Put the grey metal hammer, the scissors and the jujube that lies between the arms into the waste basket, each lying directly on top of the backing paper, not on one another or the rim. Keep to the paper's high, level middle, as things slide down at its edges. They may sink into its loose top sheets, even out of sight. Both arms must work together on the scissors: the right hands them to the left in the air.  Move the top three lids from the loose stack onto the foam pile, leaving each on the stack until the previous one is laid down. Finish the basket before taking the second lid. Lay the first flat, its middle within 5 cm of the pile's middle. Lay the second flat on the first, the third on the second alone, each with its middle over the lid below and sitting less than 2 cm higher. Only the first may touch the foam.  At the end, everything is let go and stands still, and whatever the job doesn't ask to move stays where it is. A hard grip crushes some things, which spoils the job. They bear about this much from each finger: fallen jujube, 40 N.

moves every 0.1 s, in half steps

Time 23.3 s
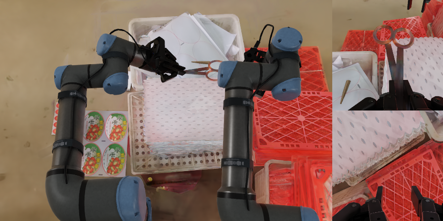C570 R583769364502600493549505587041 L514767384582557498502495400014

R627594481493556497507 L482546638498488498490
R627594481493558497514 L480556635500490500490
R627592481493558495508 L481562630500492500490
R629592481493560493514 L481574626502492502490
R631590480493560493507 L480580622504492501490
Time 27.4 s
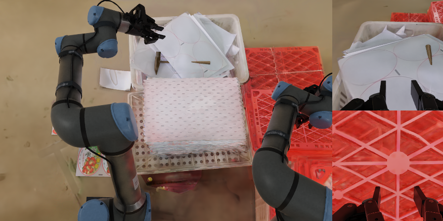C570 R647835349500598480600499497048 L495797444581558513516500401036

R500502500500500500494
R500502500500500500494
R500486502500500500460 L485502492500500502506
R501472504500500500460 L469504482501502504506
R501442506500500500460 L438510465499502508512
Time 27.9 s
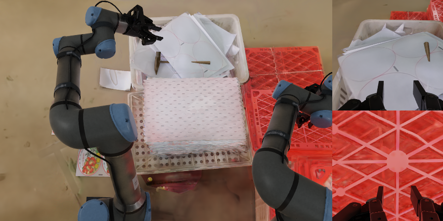C570 R647832349500598480600500497032 L492797442580559513515501401042

R501424506502500500460 L418514454500502510507
R500394502504500501475 L390520438498502514512
R502376498504500501490 L376522428499502518506
R500500500500500500500 L500500500500500500506
R500500500500500500500 L500500500500500500500
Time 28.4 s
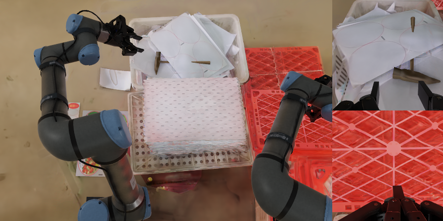C570 R647817350499598481600500497000 L476799433576564512514501401054

R498518498 L518500509
R502462500 L462510477
hold
hold
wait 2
R500518502500500500540
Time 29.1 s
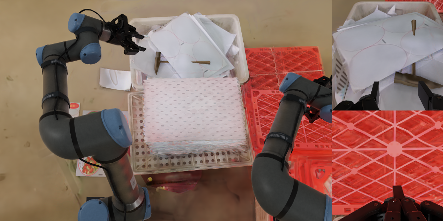C570 R647816350499598482600500497000 L475800432575565511514501401054

R500534502498500500540
R501550504498500500540
R501552504498500498540
R499552504498500498540
R498548502498500498528
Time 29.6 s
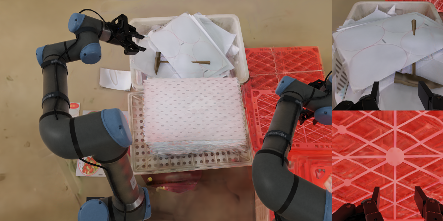C570 R648827350500598480600500497056 L475800432575565511514501401054

R498530502498500500515
R500512502
R500500502
hold
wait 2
R499516496
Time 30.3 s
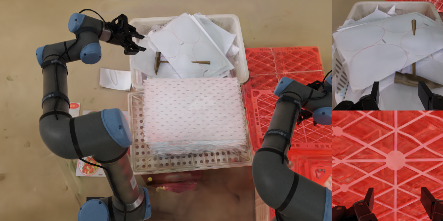C570 R648829351500598480600500497065 L475800432575565511514501401054

R499532494
R499538492
R499532492
R499518494
R502510498
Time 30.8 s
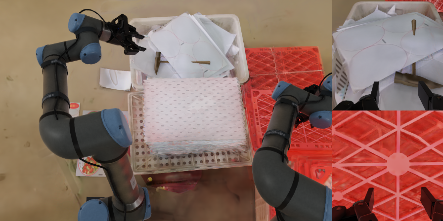C570 R647835349500598480600500497065 L475800432575565511514501401054

R502502500
hold
hold
hold
R500498500500500500476
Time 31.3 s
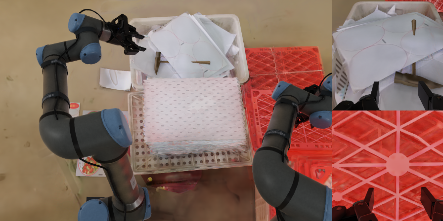C570 R647836349500598480600500497065 L475800432575565511514501401054

R500498500500500500476
R500498500500500500478
R500500500500500500492
R500500500500500500492
R500500500500500500492
R500486502 L484502490500500502533
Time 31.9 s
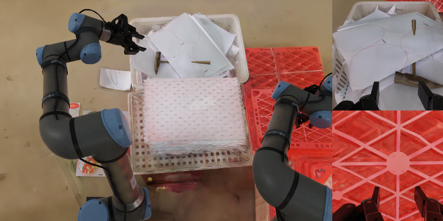C570 R647836349500598480600500497050 L475800432575565511514501401055

R501470504 L469506482501500504533
R503444506 L434510461499502508532
R503428506 L414512450500502512519
R506400501504500499490 L382514431498504516507
R510382497506500501490 L369518423499504518500
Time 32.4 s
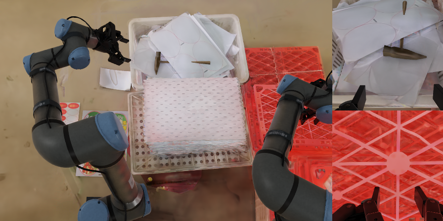C570 R648821350500598480600500497050 L457803422569571510512502401087

R514362486508500501490 L356518416499504518500
R517358477506500501490 L356520418499504518500
R510354470508500501490 L356520418499504518500
R502354471509500503490 L358520416499504518500
R469364480509500503490 L358520416499504518500
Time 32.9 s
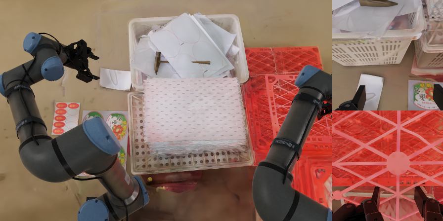C570 R650789345498599486600501497050 L424808404558581507508502400087

R442376491508500501490 L358520416499504518500
R402404505506502499490 L356520416499504520500
R383420514506502499490 L358520414499504520500
R363446519 L358518416499506518500
R359458519 L358520416499506518500
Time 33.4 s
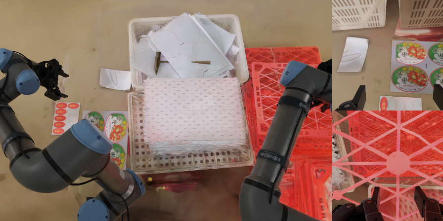C570 R630770346498600490600501496050 L395812387547588504504503400087

R353474516502500502490 L356520416497506519500
R352478512 L358520416497504521500
R351486506504502499490 L358518418497504519500
R351488504 L358520418499504518500
R352496496504500499490 L376518428498504514500
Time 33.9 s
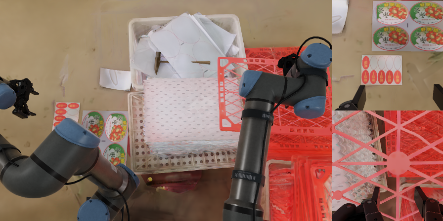C570 R596766348498600492600501495050 L362817368533594501500501400087

R351498494 L391516437498504514500
R351504490504500499490 L427512456497504509500
R351506488 L447508470499502508500
R352512484504500499490 L476504485
R354516484504498499490 L489502492
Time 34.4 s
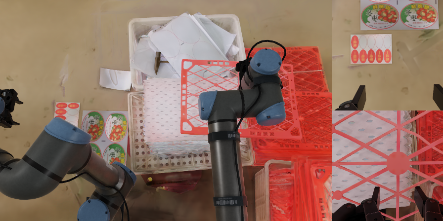C570 R563767346499600494600501496050 L345819359525597499498500400087

R356526485
R358534485504500497490
R377548486
R395558487
R434558492
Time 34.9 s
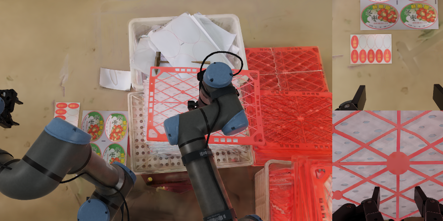C570 R531777343500600497600500496050 L345819358525597499498500400087

R461554494502500500490
R486538498
R492528499
R498512500
R500508500
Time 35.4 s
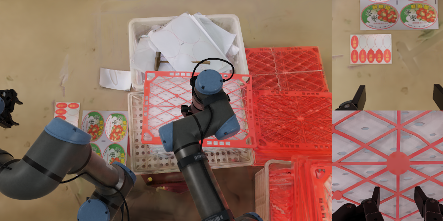C570 R528784342500600498600500496050 L345819358525597499498500400087

hold
hold
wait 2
R498500500500500500537
R498500500500500500537
R500500500500500500537
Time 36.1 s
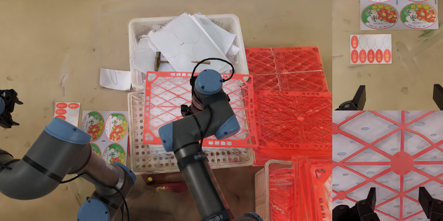C570 R528784343500600498600500496061 L345819358525597499498500400087

R500500500500500500526
R500500500500500500514
hold
R499482496
R497464492500498500500
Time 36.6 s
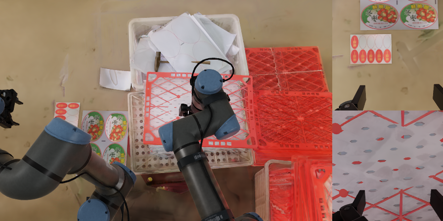C570 R528783342500600498600500496087 L345819358525597499498500400087

R487446468501482494500
R476442445502468488500
R460464409503448479500
R453486390500440476500
R449514378498434474500
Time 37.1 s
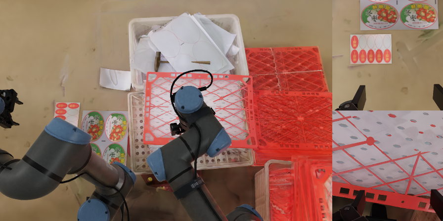C570 R520775325514599501595487529087 L345819358525597499498500400087

R452522384496436474500
R459540389492436475500
R464548392490436475500
R474574395486430476493
R478590396485424478493
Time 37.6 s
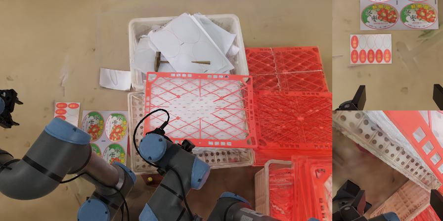C570 R512787300531595506563475573083 L345819358525597499498500400087

R494614408481420481487
R504624419481420483494
R519636438482424487489
R525640448482428489494
R527644462482430491489
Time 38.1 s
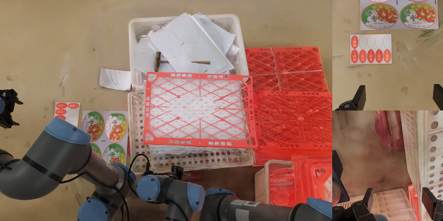C570 R515816284537592513506483598068 L345819358525597499498500400087

R525646466482430491494
R511644476483424492489
R499640482483420492494
R473626494483414492489
R460616500485414492494
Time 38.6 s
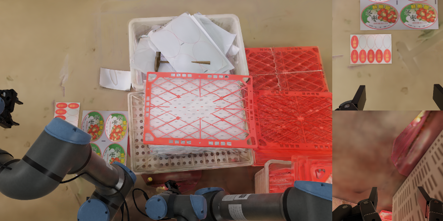C570 R514848280531592523446498584054 L345819358525597499498500400087

R433594512489414492493
R420580516493416493500
R399564527497416492500
R392558532499416492500
R391558541503420491500
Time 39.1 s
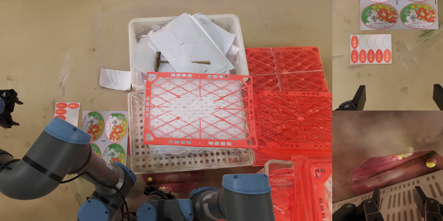C570 R496864284519592534408504538049 L345819358525597499498500400087

R395564542503424491500
R420570544505442491500
R438574542505454491500
R469562533503476495500
R483550525502486498500
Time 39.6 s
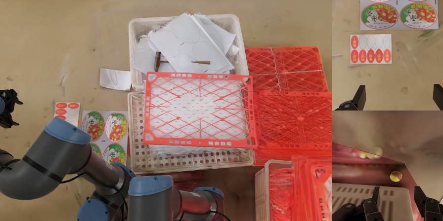C570 R478879294507590543401510495049 L345819358525597499498500400087

R498524512
R499510506
hold
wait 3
R501516506500500500492
R502530512500500498492
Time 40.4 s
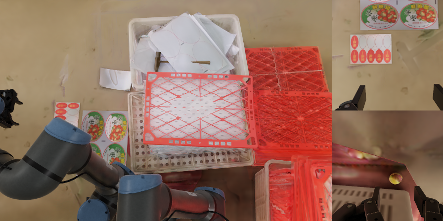C570 R478883296506590543401510493045 L345819358525597499498500400087

R503550520500500498491
R502554524
R503548522
R502532516
R501514506500500502489
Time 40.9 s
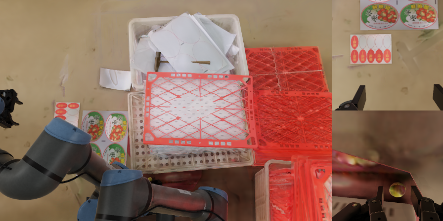C570 R478893300507590543401511493040 L345819358525597499498500400087

R500506502500500502489
R500502500500500500482
R500502500500500498492
R500502500500500500483
R498500500500500500490
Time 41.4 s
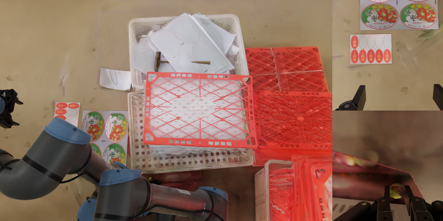C570 R478893300506590543401510493022 L345819358525597499498500400087

R500500500500500500490
R500500500500500500490
hold
hold
hold
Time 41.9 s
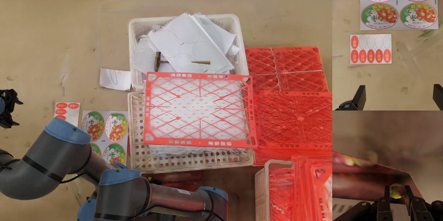C570 R478893300506590543401510493022 L345819358525597499498500400087

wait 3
R503484491
R506468485500502500490
R514440474500506500490
R519422467500510502490
R531402461501518504490
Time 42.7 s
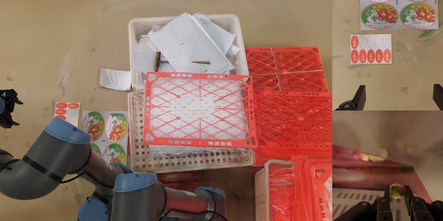C570 R482882296508590543401510498022 L345819358525597499498500400087

R536396460501524506490
R547386463501534510490
R553382464502540512490
R556376469502546512490
R535416481501532508490
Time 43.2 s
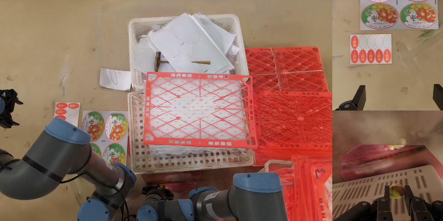C570 R492859288514590541403504523022 L345819358525597499498500400087

R536410484501536510490
R537396492501542510490
R538354496500554516490
R522354511500552514490
R513356520498548514490
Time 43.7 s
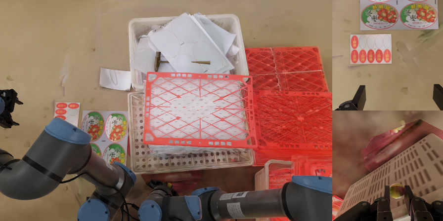C570 R500829287520591536419495558022 L345819358525597499498500400087

R501356532498548512490
R495356537496546513490
R486358543496546511490
R483360547493542509490
R480364558493544509490
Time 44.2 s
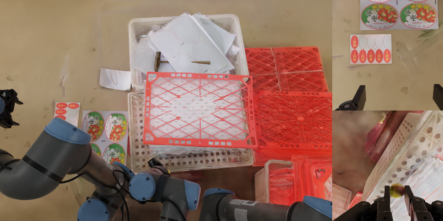C570 R498797297522594525445491583022 L345819358525597499498500400087

R482368565494544511490
R485378577498548510490
R489384587498548510490
R495398604500550512490
R501410613500550514490
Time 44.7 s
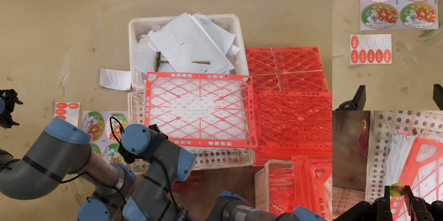C570 R496770316521597514480490597022 L345819358525597499498500400087

R509430628504550514490
R512442636504550514490
R517464643506548515490
R520476647506548515490
R524494648506548515490
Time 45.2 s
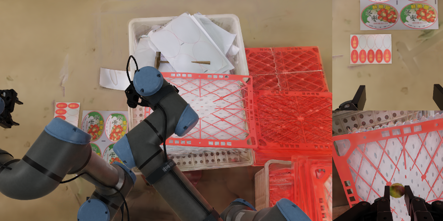C570 R499760348515598511520486597022 L345819358525597499498500400087

R524502648506548515490
R524518646504548516490
R524524646504550516490
R526540644502552514490
R525548640500554512490
